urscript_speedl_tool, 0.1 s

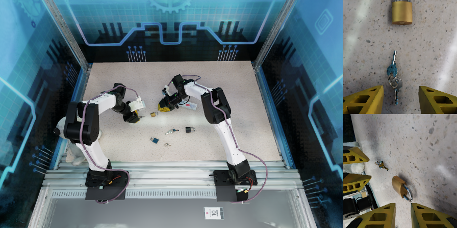R -69 916 568, -80 52 -31, 50 86 13, 12. L -201 911 518, 43 90 10, 36 -6 -93, 34. Camera 946, -1 86 51, 100 1 0

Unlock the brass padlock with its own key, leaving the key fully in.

speedl(in_tool([0.001, -0.002, 0.002, 0.03, -0.01, -0.01]), a=5) # right
rq_move(223) # right
speedl(in_tool([0.000, 0.000, 0.000, -0.02, -0.04, 0.00]), a=5) # left
rq_move(158) # left
